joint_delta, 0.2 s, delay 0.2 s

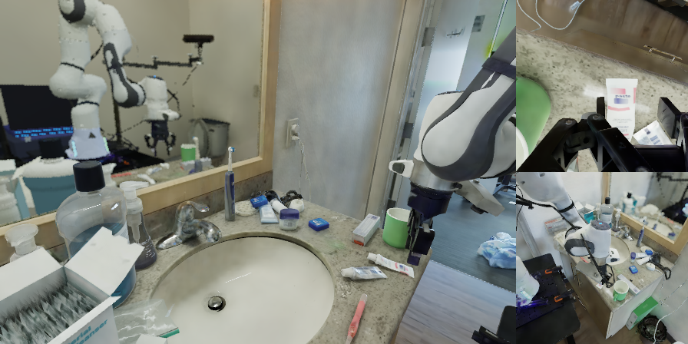R joints -21 3 -3 -157 1 161 -49, 364 -162 53, 0 0 -100, -39 92 0, 56. Camera 239 441 409, 68 -65 -33, -68 -73 4

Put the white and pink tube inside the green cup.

R498518500510509503484499
